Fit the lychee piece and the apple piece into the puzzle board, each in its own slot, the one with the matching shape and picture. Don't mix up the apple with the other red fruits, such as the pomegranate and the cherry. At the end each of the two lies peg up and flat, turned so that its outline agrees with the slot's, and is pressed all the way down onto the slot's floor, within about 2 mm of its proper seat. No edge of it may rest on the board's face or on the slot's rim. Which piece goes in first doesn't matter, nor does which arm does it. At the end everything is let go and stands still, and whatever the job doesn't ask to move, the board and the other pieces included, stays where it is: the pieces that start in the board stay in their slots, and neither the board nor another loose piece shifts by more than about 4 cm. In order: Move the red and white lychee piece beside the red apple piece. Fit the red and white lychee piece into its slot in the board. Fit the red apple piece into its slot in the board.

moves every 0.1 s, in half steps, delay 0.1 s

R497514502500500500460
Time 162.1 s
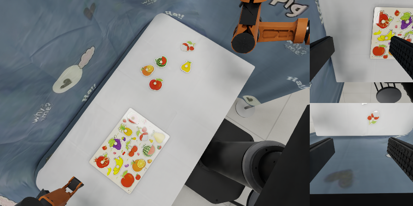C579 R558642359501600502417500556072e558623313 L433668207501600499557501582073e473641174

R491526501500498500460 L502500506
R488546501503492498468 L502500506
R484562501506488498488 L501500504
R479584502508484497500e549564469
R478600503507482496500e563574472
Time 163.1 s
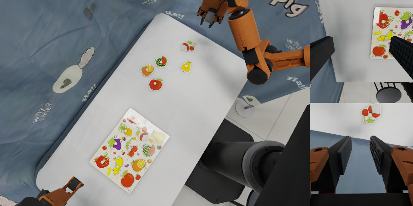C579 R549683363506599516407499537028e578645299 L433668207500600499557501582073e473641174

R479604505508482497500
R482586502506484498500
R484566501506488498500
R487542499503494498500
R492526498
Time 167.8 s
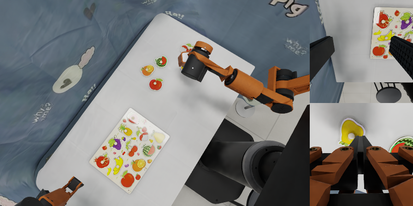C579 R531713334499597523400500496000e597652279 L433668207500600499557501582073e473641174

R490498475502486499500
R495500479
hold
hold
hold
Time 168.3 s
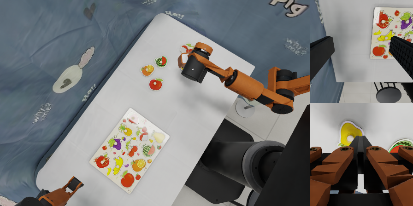C579 R530712331498597524400500491000e596653280 L433668207500600499557501582073e473641174

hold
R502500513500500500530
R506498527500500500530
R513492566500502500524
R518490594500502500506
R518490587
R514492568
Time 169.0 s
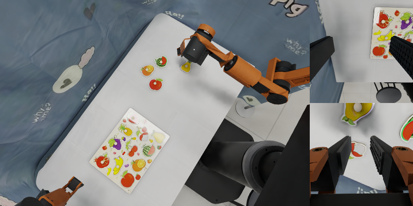C579 R534710349499597525400501491028e595654288 L433668207500600499557501582073e473641174

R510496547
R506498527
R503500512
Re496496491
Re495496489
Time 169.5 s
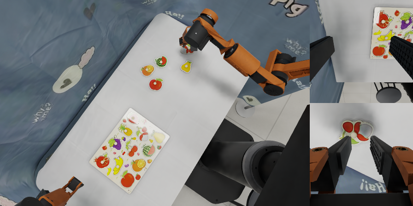C579 R536710356499597525400501492028e595654293 L433668207500600499557501582073e473641174

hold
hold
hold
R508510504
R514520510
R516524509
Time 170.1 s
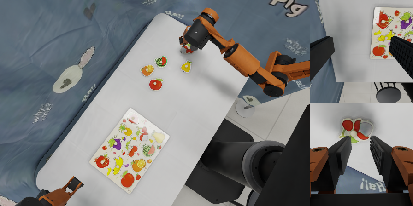C579 R536711357498597525400500492028e595654292 L433668207500600499557501582073e473641174

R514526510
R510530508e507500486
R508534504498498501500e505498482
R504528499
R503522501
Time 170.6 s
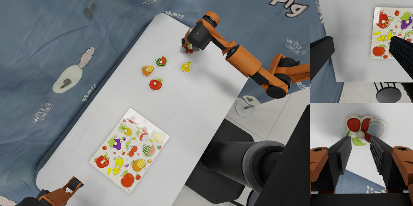C579 R539718359498597525400500491028e597655291 L433668207500600499557501582073e473641174

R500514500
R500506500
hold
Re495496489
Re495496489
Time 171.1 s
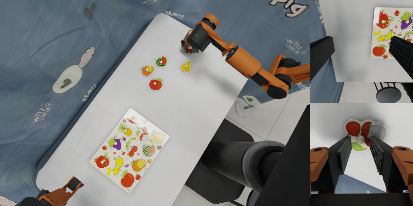C579 R539721359498597524400500491028e598655291 L433668207500600499557501582073e473641174

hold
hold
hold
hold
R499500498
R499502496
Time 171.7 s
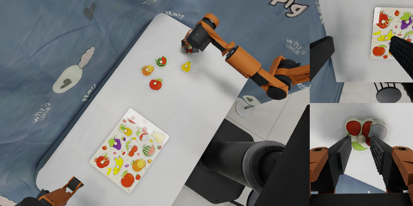C579 R539721359497597524400500491028e598655290 L433668207500600499557501582073e473641174

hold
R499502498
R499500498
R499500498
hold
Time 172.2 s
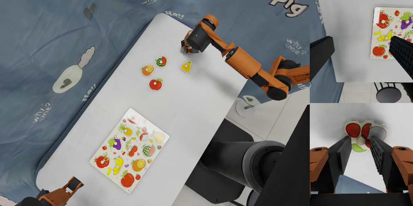C579 R539721358498597524400500491028e598655290 L433668207500600499557501582073e473641174

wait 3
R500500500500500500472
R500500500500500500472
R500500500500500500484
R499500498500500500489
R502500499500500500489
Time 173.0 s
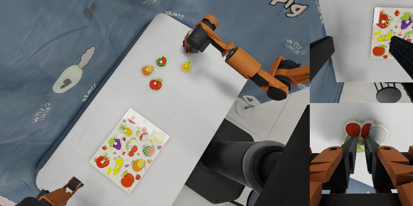C579 R539721358498597524400500491011e597655289 L433668207500600499557501582073e473641174

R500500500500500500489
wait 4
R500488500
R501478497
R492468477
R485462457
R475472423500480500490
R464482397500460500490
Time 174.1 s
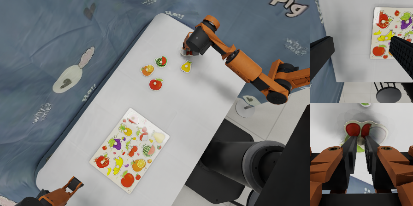C579 R537714351497597524401500488011e596654285 L433668207500600499557501582073e473641174

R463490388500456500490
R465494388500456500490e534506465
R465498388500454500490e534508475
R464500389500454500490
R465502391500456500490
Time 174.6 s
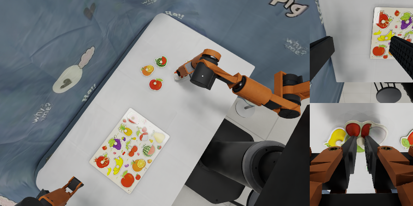C579 R526712319487597521417501444011e603653273 L433668207500600499557501582073e473641174

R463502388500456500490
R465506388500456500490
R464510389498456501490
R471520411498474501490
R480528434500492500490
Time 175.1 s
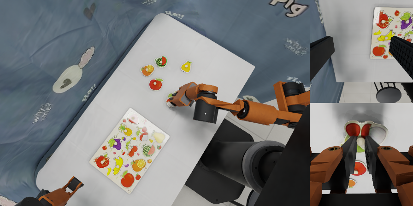C579 R516715290480597514443500418011e606652266 L433668207500600499557501582073e473641174

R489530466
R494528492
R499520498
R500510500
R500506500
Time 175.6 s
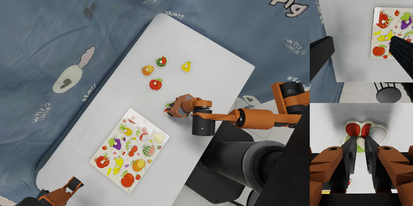C579 R514721285480597514444500417011e606652266 L433668207500600499557501582073e473641174

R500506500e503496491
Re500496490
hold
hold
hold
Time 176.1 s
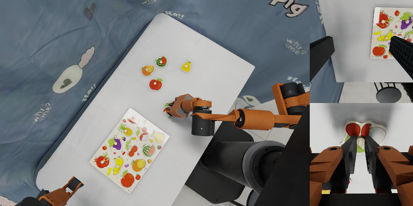C579 R514721285479597514444500417011e606652266 L433668207500600499557501582073e474641175

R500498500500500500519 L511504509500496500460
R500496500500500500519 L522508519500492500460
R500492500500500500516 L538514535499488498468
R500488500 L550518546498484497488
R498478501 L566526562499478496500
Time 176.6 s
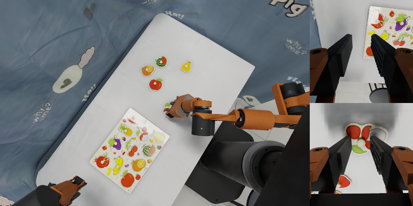C579 R515721285480597514444500417028e606652266 L440671214501600498548501588027e481643181

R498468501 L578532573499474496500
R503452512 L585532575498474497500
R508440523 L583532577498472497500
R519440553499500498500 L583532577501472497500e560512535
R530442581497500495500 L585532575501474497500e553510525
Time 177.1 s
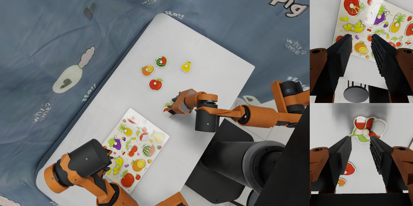C579 R516709289481597513445500417028e604652268 L460679232504600498524501597028e496647194

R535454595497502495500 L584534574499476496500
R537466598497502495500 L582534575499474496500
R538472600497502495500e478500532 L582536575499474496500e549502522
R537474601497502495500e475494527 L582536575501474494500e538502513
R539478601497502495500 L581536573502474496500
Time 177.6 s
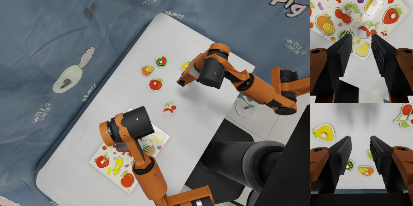C579 R527698317486599510445500417028e598653279 L484689254509600500495501600028e511648201

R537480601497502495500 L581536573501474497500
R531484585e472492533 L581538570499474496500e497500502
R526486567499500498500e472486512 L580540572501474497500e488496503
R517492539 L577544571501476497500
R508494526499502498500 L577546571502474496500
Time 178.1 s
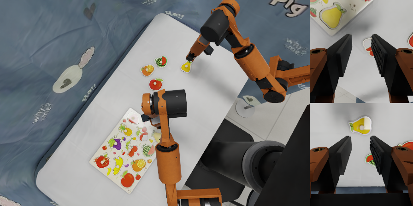C579 R535695337489599507444500417028e592652287 L506701274511599503468501595028e514648203

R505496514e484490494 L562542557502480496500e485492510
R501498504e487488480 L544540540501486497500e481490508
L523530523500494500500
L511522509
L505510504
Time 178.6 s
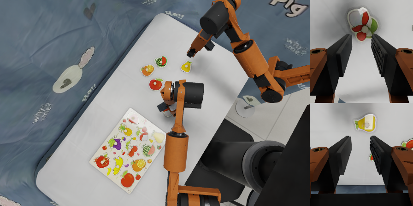C579 R536694339490599507444500417028e590651287 L516710285513599505457501590028e512646206

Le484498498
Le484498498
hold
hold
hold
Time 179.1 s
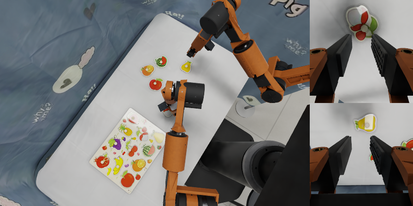C579 R536694339490599507444500417028e590651287 L517710285512599505457501590028e511646205

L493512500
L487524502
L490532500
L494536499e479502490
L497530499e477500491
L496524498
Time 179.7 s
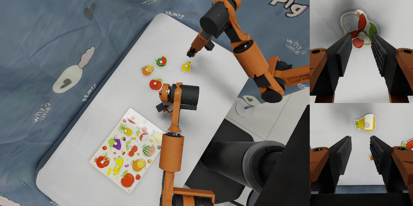C579 R536694339490599507444500417028e590651287 L515718285512599505457500590028e509646204

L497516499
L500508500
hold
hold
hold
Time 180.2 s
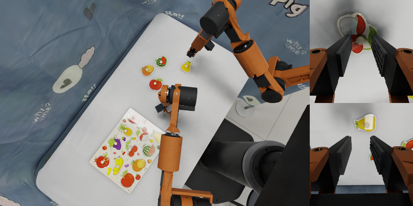C579 R536694339490599507444500417028e590651287 L514720285512599506457500590028e508646204

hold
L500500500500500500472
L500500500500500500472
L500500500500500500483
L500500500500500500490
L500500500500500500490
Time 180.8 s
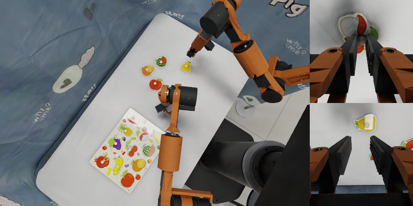C579 R536694339490599507444500417028e590651287 L514720285512599506457500590011e508646204

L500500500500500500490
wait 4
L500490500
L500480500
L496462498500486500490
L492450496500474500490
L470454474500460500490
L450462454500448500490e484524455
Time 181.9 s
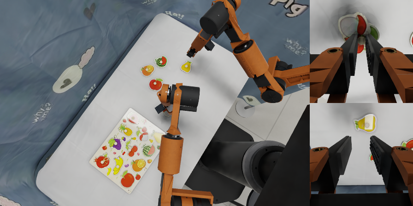C579 R536694339490599507444500417028e590651287 L512709283511599508440500580011e508648201

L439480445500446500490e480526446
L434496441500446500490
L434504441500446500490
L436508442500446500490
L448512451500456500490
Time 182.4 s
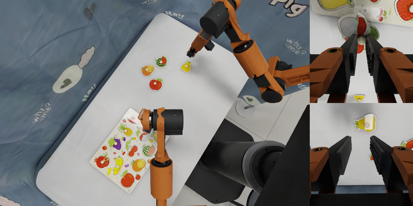C579 R536694339490599507444500417028e590651287 L494708268505599513408500538011e508654189

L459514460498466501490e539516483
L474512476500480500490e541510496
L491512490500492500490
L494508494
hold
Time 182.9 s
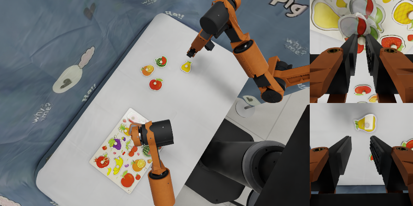C579 R536694339490599507444500417028e590651287 L488711262502599513403499522011e513657184

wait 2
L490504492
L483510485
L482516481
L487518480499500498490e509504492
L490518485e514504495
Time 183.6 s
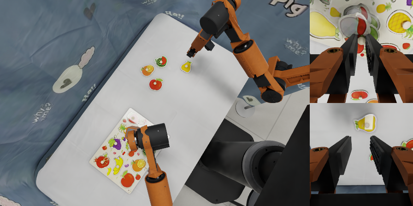C579 R536694339490599507444500417028e590651287 L484714257503599512402500522011e512658182

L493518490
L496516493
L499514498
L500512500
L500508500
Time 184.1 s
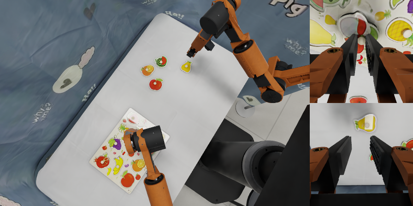C579 R536694339490599507444500417028e590651287 L483717257503599513402500522011e513659181

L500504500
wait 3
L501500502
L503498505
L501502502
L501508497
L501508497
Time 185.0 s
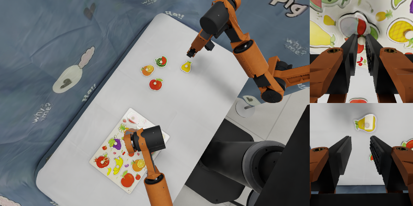C579 R536694339490599507444500417028e590651287 L483718257503599513402500522011e514659180

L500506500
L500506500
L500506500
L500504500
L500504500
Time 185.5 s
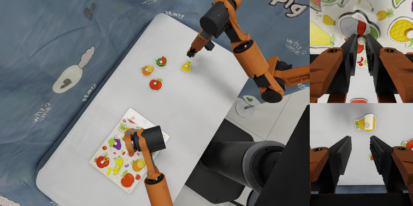C579 R536694339490599507444500417028e590651287 L483719257503599513403500522011e514659180

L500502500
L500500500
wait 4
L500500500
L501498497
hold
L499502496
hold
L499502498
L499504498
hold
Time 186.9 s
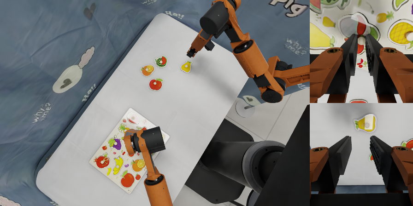C579 R536694339490599507444500417028e590651287 L483719256503599513402500522011e514659179

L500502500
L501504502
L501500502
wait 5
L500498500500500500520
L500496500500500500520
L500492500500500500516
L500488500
